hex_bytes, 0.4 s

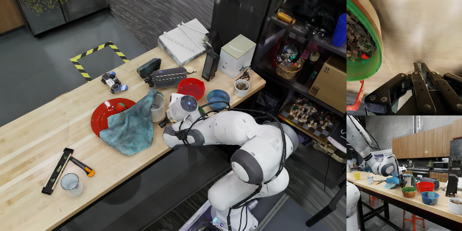R -31 1224 815, -28 89 35, -73 4 -68, 11. Camera 1246, 0 82 57, 100 0 0

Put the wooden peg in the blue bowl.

8486645487F8804803FFF
